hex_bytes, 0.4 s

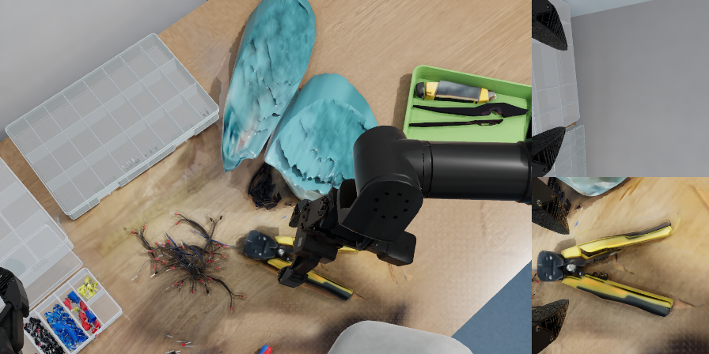R 34 1089 314, -33 94 8, -23 0 -97, 82. L -427 895 215, -52 26 82, 84 0 54, 92. Camera 1126, 0 92 38, 100 0 0

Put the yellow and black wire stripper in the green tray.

8308028748008008001C5800800800800800800000
